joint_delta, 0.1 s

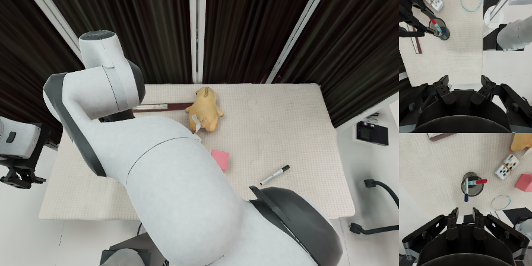R joints 60 35 -21 -82 28 99 -5, 419 256 213, -35 4 -94, -12 -99 0, 38. L joints 11 -36 16 -150 11 113 64, 305 418 303, -4 0 -100, -100 -1 4, 85. Camera 207 16 848, 36 1 -93, 6 -100 2

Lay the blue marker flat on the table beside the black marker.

R499521502490504525490501
